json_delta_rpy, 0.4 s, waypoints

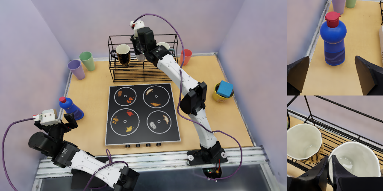R 560 37 293, 87 37 -33, 40 -92 3, 9. L 196 405 208, 98 17 -13, 17 -98 1, 83. Camera -129 27 879, 52 -2 -85, -7 -100 -2

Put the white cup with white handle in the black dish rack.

{"right": {"position": {"x": 5.8, "y": 4.0, "z": -23.8}, "rotation": {"roll": -1.2, "pitch": 1.7, "yaw": 0.0}, "grip": 0.00}, "left": {"position": {"x": 0.0, "y": -0.1, "z": 0.0}, "rotation": {"roll": 0.0, "pitch": 0.0, "yaw": -0.1}, "grip": 1.00}}
